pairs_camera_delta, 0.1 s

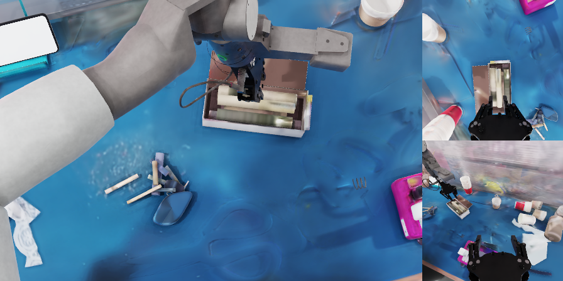R 447 -12 735, -45 -54 71, 84 -52 13, 70. L 72 -85 907, 25 26 93, -13 96 -24, 24. Camera 973, 0 -24 -97

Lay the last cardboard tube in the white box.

done
